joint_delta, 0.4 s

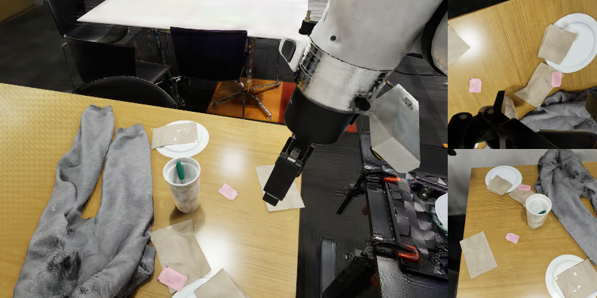R joints 2 -16 18 -147 9 143 29, 447 168 309, 17 9 -98, 27 95 13, 88. Camera 472 428 646, 17 -67 -73, -97 -24 -1

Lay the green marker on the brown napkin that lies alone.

R442608518576389526634460
